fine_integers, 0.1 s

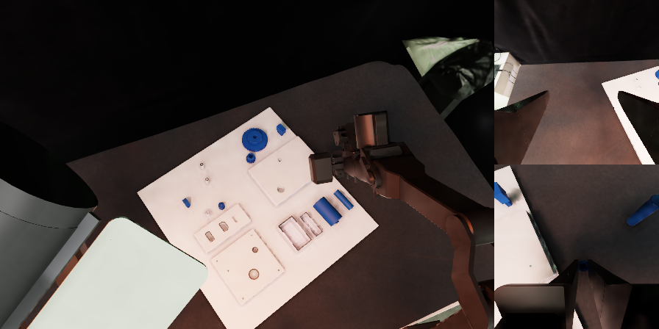R 402 -331 33, 51 -10 -85, -20 -98 0, 10. L 354 242 279, 74 -2 -67, -4 -100 -1, 86. Camera 151 -6 778, 39 -14 -91, -36 -93 -1
40246,-33071,3346,29597,-2953,8363,951,35400,24198,27906,28646,-614,12703,8600

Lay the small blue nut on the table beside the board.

40162,-32972,3032,29614,-2948,8348,167,35393,24204,27916,28643,-630,12708,8600
